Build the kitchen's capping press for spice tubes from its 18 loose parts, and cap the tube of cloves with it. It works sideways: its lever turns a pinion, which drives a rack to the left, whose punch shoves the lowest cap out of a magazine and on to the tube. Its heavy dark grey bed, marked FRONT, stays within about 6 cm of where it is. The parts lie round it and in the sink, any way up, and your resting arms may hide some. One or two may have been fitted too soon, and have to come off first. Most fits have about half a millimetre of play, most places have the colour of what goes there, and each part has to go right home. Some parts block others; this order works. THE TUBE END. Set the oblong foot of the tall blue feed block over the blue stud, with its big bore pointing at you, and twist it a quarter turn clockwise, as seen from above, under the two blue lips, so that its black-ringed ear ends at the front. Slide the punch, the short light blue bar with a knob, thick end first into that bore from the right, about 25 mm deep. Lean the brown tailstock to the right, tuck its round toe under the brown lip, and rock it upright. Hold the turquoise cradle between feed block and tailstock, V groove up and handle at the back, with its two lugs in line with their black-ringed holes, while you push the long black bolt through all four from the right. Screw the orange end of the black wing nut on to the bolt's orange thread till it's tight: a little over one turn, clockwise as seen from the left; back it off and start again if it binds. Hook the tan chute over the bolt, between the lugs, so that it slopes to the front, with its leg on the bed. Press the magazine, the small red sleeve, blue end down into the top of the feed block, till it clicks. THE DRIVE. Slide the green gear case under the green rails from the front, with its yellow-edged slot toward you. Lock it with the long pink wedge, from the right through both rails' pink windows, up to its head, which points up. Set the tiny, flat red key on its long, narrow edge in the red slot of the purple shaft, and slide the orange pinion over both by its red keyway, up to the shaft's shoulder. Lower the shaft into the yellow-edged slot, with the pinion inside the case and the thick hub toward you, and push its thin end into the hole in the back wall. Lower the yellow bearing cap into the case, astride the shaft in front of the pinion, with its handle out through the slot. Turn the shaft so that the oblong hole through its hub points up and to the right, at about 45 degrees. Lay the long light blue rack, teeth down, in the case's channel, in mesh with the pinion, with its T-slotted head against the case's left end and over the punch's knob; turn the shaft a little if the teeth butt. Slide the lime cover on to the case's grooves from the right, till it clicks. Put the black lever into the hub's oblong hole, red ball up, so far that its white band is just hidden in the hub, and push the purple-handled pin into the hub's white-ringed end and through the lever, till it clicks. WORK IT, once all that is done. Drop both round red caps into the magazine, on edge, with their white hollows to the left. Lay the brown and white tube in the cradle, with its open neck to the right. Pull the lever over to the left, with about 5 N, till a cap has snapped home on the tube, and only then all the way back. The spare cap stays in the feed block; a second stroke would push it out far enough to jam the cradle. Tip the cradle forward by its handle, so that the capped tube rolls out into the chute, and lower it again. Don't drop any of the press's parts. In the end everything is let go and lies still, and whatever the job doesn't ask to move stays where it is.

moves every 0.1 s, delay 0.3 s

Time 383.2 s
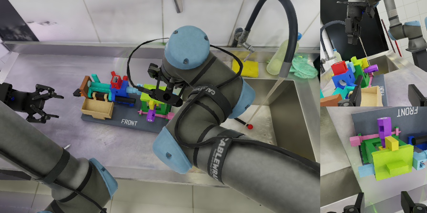C561 R499637349487591538407476527055 L404652337599502484484527405067

R543560540491528509500
R560577548488536512500
R579592549487542515500
R596602544486547517500
R610609533486551518500
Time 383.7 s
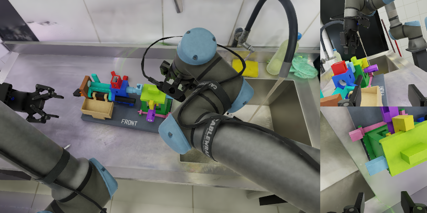C561 R509652359488593534418471550055 L404652337599502484484527405067

R574571518490534512500
R578571507491535513500
R587576497491538515500
R580568496492534512500
R573562485492532512500
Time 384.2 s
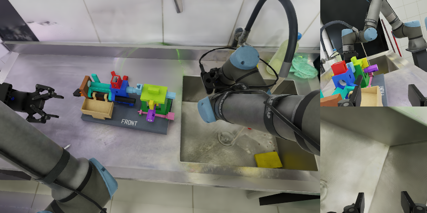C561 R549694375484596524477473593055 L404652337599502484484527405067

R573562477492534513500
R594579464490544517500
R573564462492536515500
R553547466495527511500
R532529477497517507500
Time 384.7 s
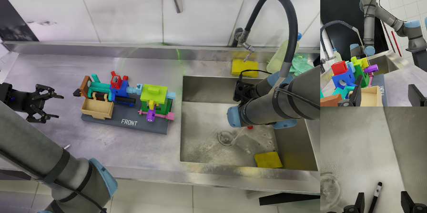C561 R589728367476594523541489590055 L404652337599502484484527405067

R514513489498507503500
R503503498
hold
hold
hold
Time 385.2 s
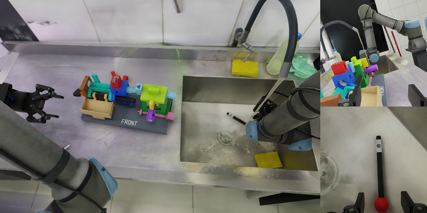C561 R603740358472593524564499577055 L404652337599502484484527405067

R499505501501500500475
R497511502501500499475
R497511501501500499477
R497510502501500500494
R497510502
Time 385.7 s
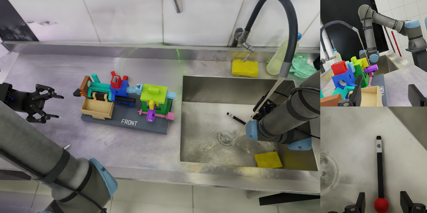C561 R603742358472593525563498577036 L404652337599502484484527405067

R496513503
R497512503
R498509502
R498508502
R497508502
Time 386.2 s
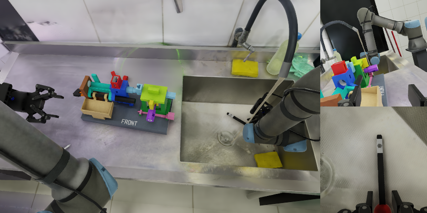C561 R601746359472593526564497577030 L404652337599502484484527405067

R497507502
R498505501
R499503501
R499504501
R499503500
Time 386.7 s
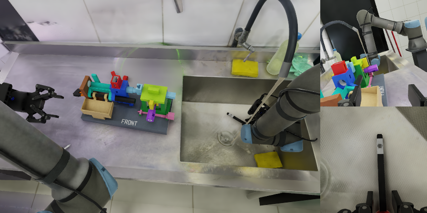C561 R600750360472593526564497577030 L404652337599502484484527405067

R499502500500500499470
R500501500500500499470
R500501499499500500473
R500501499500500500490
R500501499500500500490
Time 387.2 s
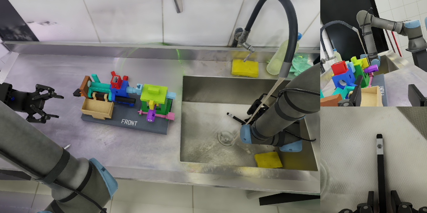C561 R600750360473593526563497577011 L404652337599502484484527405067

R500501500500500500490
hold
hold
hold
hold
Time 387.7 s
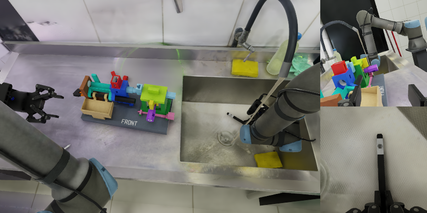C561 R600751360473593526564497577010 L404652337599502484484527405067

R500495499
R500490499
R500484499
R500483501
R500488501
R500494501
hold
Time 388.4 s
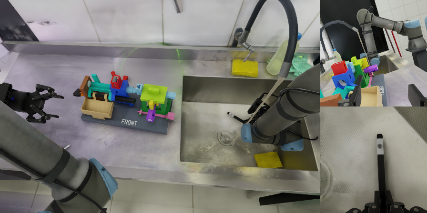C561 R600747360473593525564498577010 L404652337599502484484527405067

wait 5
R498498501500499499490
R490491502500497496490
R478480504500493492490
R466468505501489488490
R456458505502485485490
R448448502503482481490
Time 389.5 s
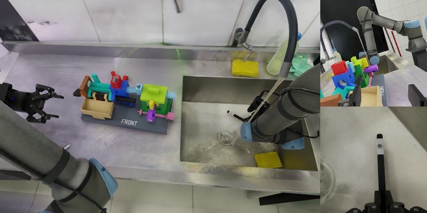C561 R597742361476594525561495579010 L404652337599502484484527405067

R441440498505479479490
R438432492507478477490
R436427487510476477490
R438423481513476476490
R440421476515475477490
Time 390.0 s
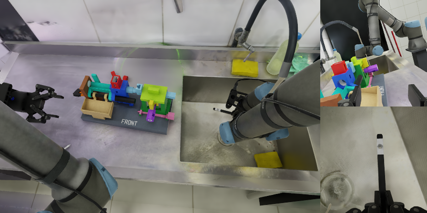C561 R576722361495597525536478591010 L404652337599502484484527405067

R445421471517475478490
R450423469518475480490
R456427469520476482490
R461432470520478485490
R467439471519480488490
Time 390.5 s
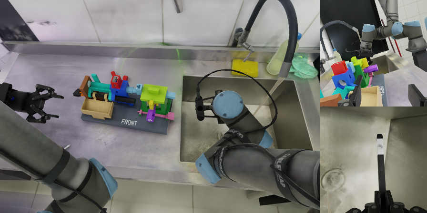C561 R547683350515585551483451586010 L404652337599502484484527405067

R473446473518482490490
R478455477516484492490
R483464482514487494490
R487475487510491497490
R492485492506495498490
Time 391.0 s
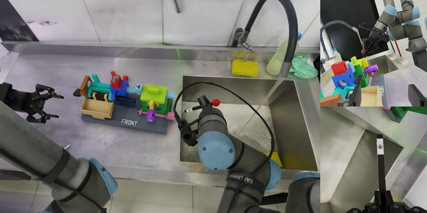C561 R533658339511565576452437561010 L404652337599502484484527405067

R497494496502498499490
hold
hold
hold
hold
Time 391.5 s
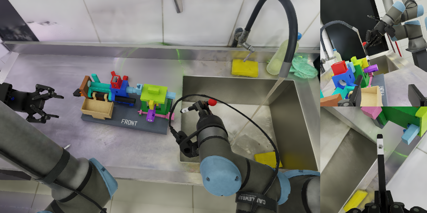C561 R529649334504555584443432547010 L404652337599502484484527405067

R497501500501499499490
R487500501504497499490
R475498502507494498490
R465497501510491497490
R460496498512490497490
R460497494513490497490
R464497492513491497490
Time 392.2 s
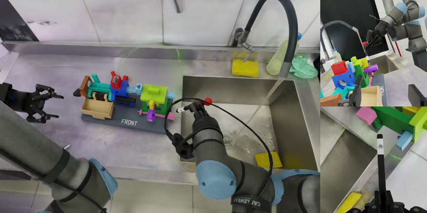C561 R522648335500549587439431539010 L404652337599502484484527405067

R470498490512492497490
R478498491510494498490
R487498493506497499490
R495499497
hold
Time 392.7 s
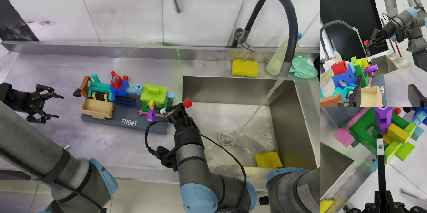C561 R507647331489531594433428516010 L404652337599502484484527405067

hold
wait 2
L500503495507502504500
L499509487520506509500
L499511484526507511500
L499507490517505507500
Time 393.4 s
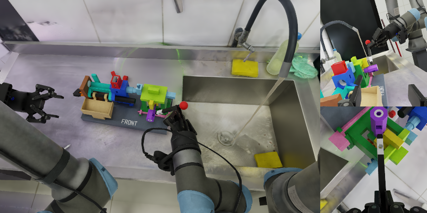C561 R505647331489529595432428514010 L404652337599503484484528405067

L500502497506501502500
hold
hold
hold
hold
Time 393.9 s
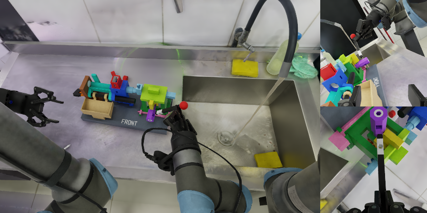C561 R505647331489529595432428514010 L404655333597516480474547415067

L500501498501501501500
L501503495505502503500
L502507491512504505500
L504511487518506508500
L504515483524509510500
L503518480528512513500
L501521478532515515500
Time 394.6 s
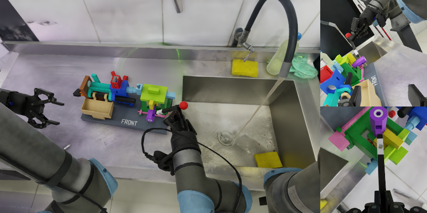C561 R505647331489529595432428514010 L405657331595522479470553421067

L499523477533518517500
L496524477534521518500
L493524478534524519500
L490523480534526521500
L488522481532527522500
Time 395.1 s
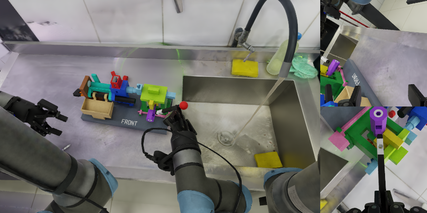C561 R505647331489529595432428514010 L405666321582552476443572460067

L485520483530529523500
L483516485526529523500
L482512487523529523500
L483509487519527522500
L483507488516526521500
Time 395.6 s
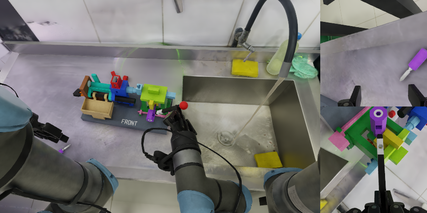C561 R505647331489529595432428514010 L399677312546588484418548530067

L484504490512523520500
L486501492509520518500
L489500494507516515500
L492499495505512511500
L496500497503507507500
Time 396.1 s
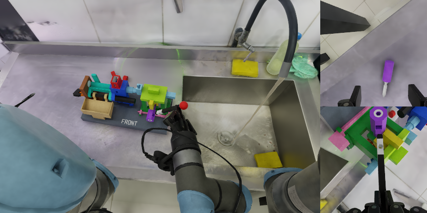C561 R505647331489529595432428514010 L393680307514599495426514566067

L498499499501503503500
hold
hold
hold
hold
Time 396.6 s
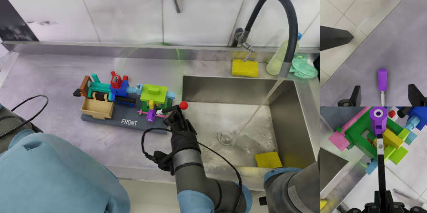C561 R505647331489529595432428514010 L390680305500600500435500576067

L499506500500500500468
L500512500500500500468
L500517499500500500468
L501517499500500500485
L501516499
L501512499
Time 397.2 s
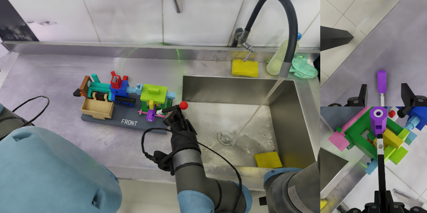C561 R505647331489529595432428514010 L390683306500600500435500576034

L500510500
L500510500
L501509499
L501506499
L501503499
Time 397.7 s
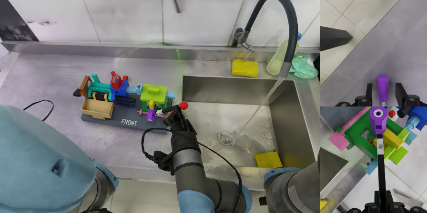C561 R505647331489529595432428514010 L390688306500600500435500576034

L500503500
L501502499500500500466
L501501500500500500466
L501500499500500500467
L500500500500500500483
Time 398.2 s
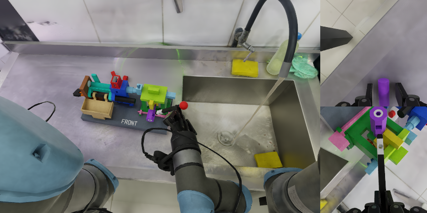C561 R505647331489529595432428514010 L390690306500600500435500576033

L500500500500500500486
L500501500500500500486
L500500500500500500486
hold
hold
hold
